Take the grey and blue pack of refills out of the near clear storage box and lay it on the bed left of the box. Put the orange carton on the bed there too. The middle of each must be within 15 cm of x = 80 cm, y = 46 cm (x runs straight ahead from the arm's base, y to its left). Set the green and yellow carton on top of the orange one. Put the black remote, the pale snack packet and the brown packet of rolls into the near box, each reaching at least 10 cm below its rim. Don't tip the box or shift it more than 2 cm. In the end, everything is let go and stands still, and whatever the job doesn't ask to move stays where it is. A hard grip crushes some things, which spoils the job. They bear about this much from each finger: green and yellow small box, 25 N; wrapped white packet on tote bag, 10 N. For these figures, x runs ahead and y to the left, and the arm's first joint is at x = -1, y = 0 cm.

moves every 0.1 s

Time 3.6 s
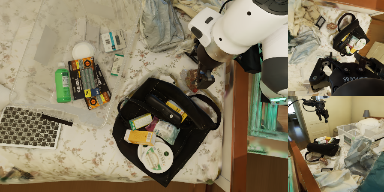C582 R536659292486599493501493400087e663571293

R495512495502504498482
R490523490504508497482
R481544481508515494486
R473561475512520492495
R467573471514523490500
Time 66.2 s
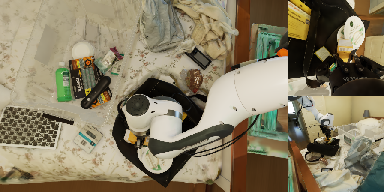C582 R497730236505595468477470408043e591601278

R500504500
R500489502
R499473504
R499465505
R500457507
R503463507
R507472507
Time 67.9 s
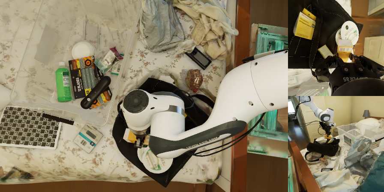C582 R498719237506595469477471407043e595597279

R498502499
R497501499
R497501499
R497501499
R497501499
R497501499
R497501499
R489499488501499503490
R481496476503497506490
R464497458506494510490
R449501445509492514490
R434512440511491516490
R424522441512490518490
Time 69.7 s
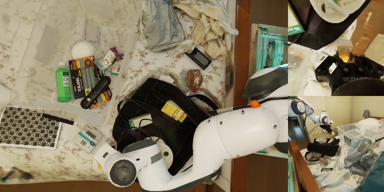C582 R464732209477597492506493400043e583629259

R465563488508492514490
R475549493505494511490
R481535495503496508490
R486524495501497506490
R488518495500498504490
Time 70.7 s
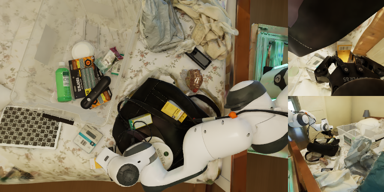C582 R457751207467594496513500401054e581650256

R496504498500500502516
R497504499500500501507
R498503499
R498502499
hold
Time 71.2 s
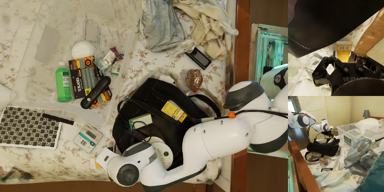C582 R456752207466594496513500401066e580652256

hold
hold
hold
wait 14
R507486501
R512472502
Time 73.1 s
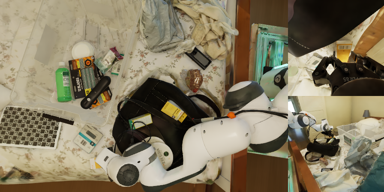C582 R456751207466594496513500401066e581650256

R522449507502499501500
R531430512504498502500
R543419522508496504500
R553415530511495504500
R566441543514494505492
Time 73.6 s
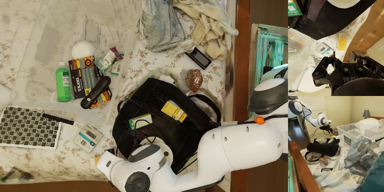C582 R460725210459591501515508401064e588626252

R578472555516494504492
R586504566516493504495
R589523571515493504500
R586519569513493505500
R582508564511492505500
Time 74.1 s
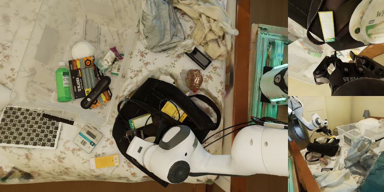C582 R483725234451586517519530407057e605605248

R573496552509493504500
R566489542506494503500
R552487527503494502500
R540488517502495501500
R526492507500495500500
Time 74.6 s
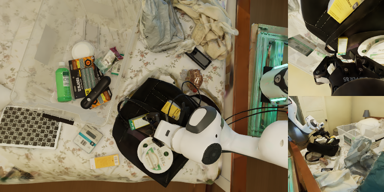C582 R500722251447581524521540411057e619598243

R516494499499496500500
R509496495498496500500
R506497493498496500500
R505498492499496500500
R505498491499496500500
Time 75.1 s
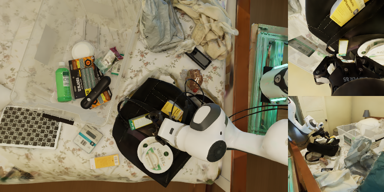C582 R503721251446581523522540411057e621597243

R504498493499497500500
R503498495
R502498498
hold
hold
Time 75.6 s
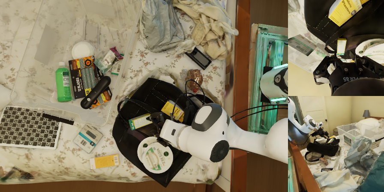C582 R504721250446581521524539411057e621596244

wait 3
R491513503500501500500
R484526507499501499500
R477535509
R470540510
R469537509
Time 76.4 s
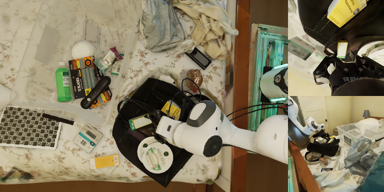C582 R501727253447582520524537410058e616599245

R471534506
R478526501
R484519498
R489513497
R491510497
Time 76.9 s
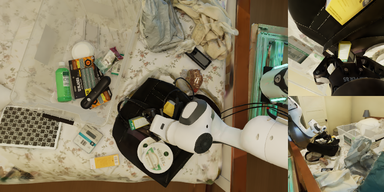C582 R496733254447582521524538411058e610605243

R492508498500501501484
R493508499500501501484
R495506500500500500487
R497505501
R498502502
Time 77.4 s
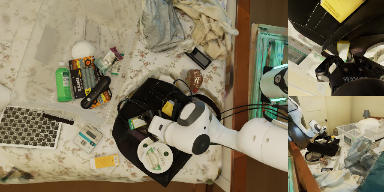C582 R495734253446582521523538410042e609607243

R499502502
R500502502
R500502502
R500502502
R500502502
R500502502
R504487501
R507472499
R509464499
R513458498
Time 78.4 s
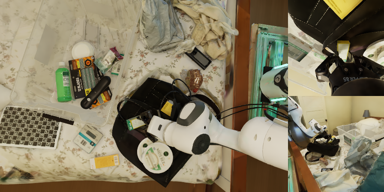C582 R493730252445581520523538410042e609605243

R516466500
R519477501501501497500
R519487503501501497500
R518492505502501497500
R516493505502501497500
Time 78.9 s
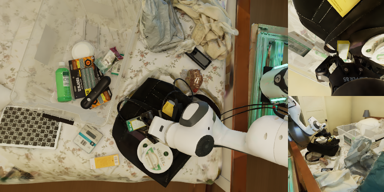C582 R494725252445581520523538410042e613601245

R515492504502501497500
R513492502
R510493501
R506495501
R502498501
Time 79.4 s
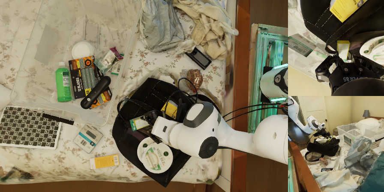C582 R498723252447582521523538411042e615598246

hold
R497501501
R497502500
R497502500
R497502500
R497502500
R496502500
R497502500
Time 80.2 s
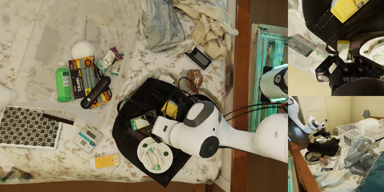C582 R498723253447582521524538411042e616598246

R497502500
R497502499
R497501498
R497501498
R498501498
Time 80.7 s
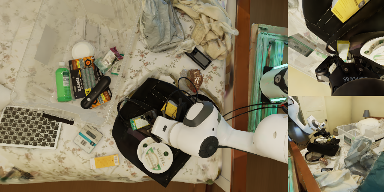C582 R498723253447582521524539411042e615598246

R499501499
hold
hold
hold
hold
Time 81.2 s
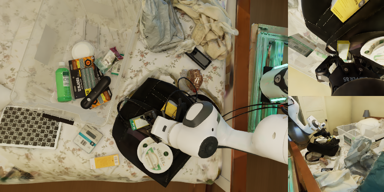C582 R497723253447582522523539411042e615598246

R493495487497500499500
R486490475496501497500
R472484456493503495500
R462478443491504492500
R451479434489505490500
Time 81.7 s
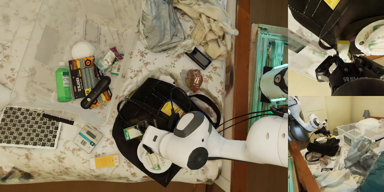C582 R489721240450585517522531408042e609600250

R445484432488504489500
R440496434488504488500
R436510435488503488500
R435531438488503488500
R438545442489502488500
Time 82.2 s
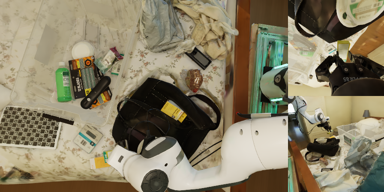C582 R470718218464593506518513402042e594611256

R451543454492501491500
R455541460492500495500
R460535463492499497500
R476535471493498495500
R485537478494498495500
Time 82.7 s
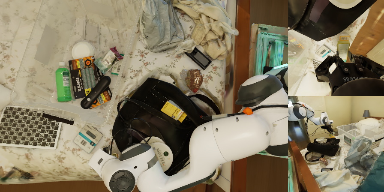C582 R456732210470596499514503401042e582637257

R492533482496497496500
R497527484497496498500
R501522484498496498500
R505519484499496498500
R507518485499496497500
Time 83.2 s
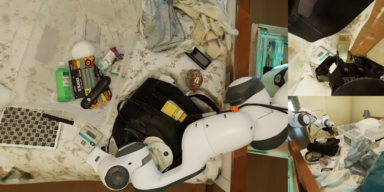C582 R453740209471596497513501401042e579651258

R508518486499496497500
R508515487499496497500
R508512488499496497500
R508509488499496497524
R509507488499496497524
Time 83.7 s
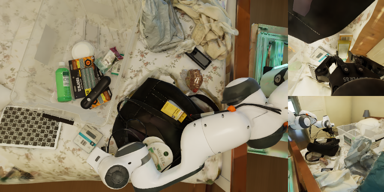C582 R452742209471596497513501401049e579655259

R510507487499496497521
R511507488499496497512
R509507489500497498500
R507505492
R503503496
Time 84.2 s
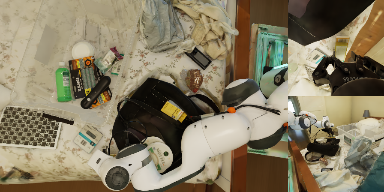C582 R455744206473596495516499401065e579656258

hold
R499500502
R498499503
R499499503
hold
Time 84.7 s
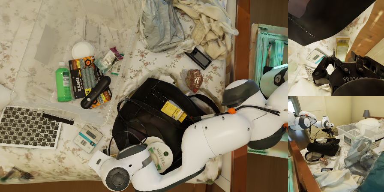C582 R455744206473596496517500401065e580656258

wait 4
R504486500
R508472500
R517454505499502499500
R526440510498505498500
R542436527497513495500
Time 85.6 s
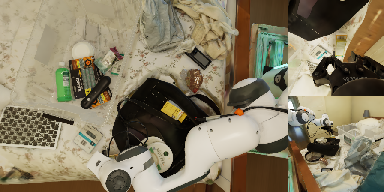C582 R455733206471596495515499401065e581643257

R556438542495520493500
R570447555494525491500
R586464567494527488500
R600489576495528485516
R609508581496529483516
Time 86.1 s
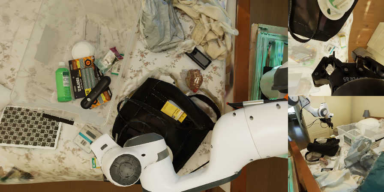C582 R466705221474596493486489402073e592609262

R612519582495530484513
R607514577494531486500
R597501568493531490500
R589489562492530493500
R585485558492529494500
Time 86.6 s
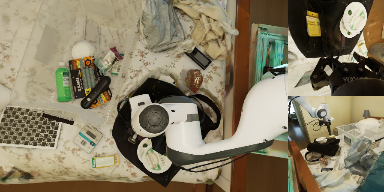C582 R496709252489599495448489415081e607589272

R583485556492528495500
R580486555492528495500
R578487555492528496500
R576488555492528496500
R575489555492528496500
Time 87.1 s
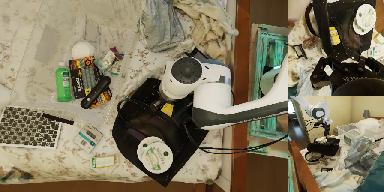C582 R521706276495599490420490441081e624577285

R574495555492529496500
R572501554492530495500
R570513552492531495500
R566524549493531495500
R559536541493531495500
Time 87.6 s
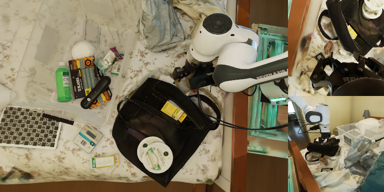C582 R546711299499598480403494477081e636572297

R551545534494530495500
R539546525495525496500
R529546521497520497500
R519538517500513497500
R512532515502509498500
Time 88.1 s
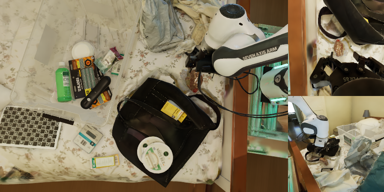C582 R560726307497596472400499509081e632573298

R506520510503504498500
R501511506503501500500
R498505503
R495501502
R495500501
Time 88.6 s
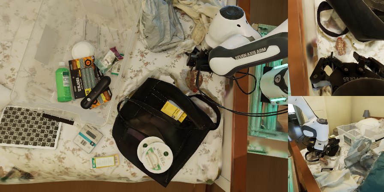C582 R562730309498596473401501512081e628575296

R496501501
R497501500
R498501501
hold
R501501502
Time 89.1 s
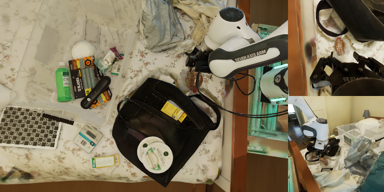C582 R561730309497597474401499511081e627575296

hold
hold
hold
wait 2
R499514496500499499506
R499529493500499499506
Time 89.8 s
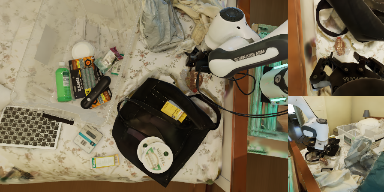C582 R561731308496596473401499510085e625576295

R498545491
R498557492
R498557494502498498500
R497552496502498498500
R495542498
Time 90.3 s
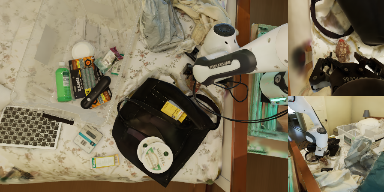C582 R562748304497596473400500510087e609584288

R494532499
R493519501
R494511501
R496505502
R496501502
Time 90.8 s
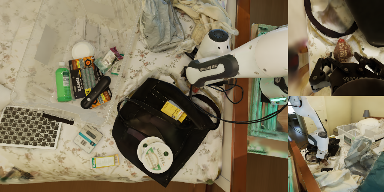C582 R561754303498596474400501509087e601589287

R496499502501500501460
R496498502500500501460
R497498502500500501460
R499499501500500500460
R501499500500500500460
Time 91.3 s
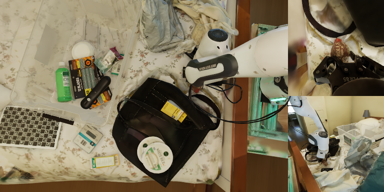C582 R560754304497597474400500509057e601589287

R502499500500500500460
R502500500500500500460
R502500500500500500460
R502500500500500500460
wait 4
R502489500
R502479501
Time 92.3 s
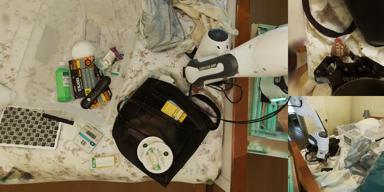C582 R560754304497597474400500509054e602589287

R502468502
R500458502
R498458499
R499461495
R501472492
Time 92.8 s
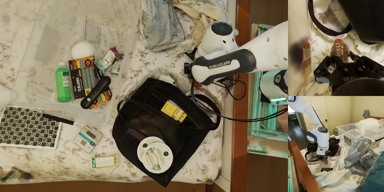C582 R559744307497597476400499508054e609583289

R503481492
R503489493
R502492494
R501494495
R500494495
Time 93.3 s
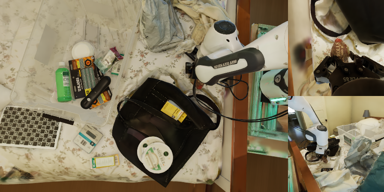C582 R560742306497597476400499508054e613581290

R500494494
R500495494
R500496496
R500498499
hold
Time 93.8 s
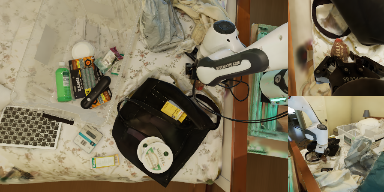C582 R560741304497597474400500509054e615580290

hold
hold
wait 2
R496488504501502500490
R492474507501505499490
R484451511501510499490
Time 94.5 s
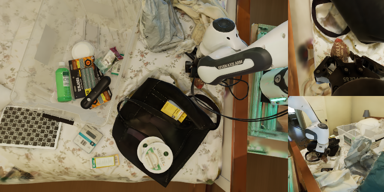C582 R559738307499597476401502511054e618579291

R478432512501513500490
R470419513500516502490
R464413513499518503490
R457415515499519503490
R450420520499519502490
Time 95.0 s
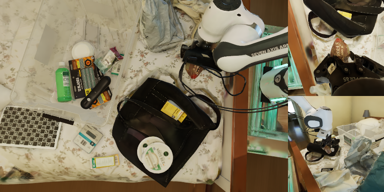C582 R548711314494598479405501530054e638572300

R443428525500519500490
R437436529501518499490
R429447533503517497490
R424455535504517497490
R417468538504517496490
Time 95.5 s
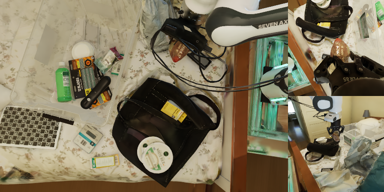C582 R527686324488597481414499551054e638573301

R412477539504517496490
R407487539503517496490
R403494539503518497490
R401501540503517497490
R399506539503517498490
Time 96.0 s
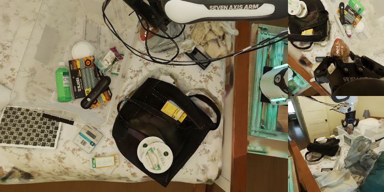C582 R500677340485598488429498570054e614581298

R398513538503517498490
R397519537502517499490
R400532533502518498490
R404543530502519498490
R424540518501513499490
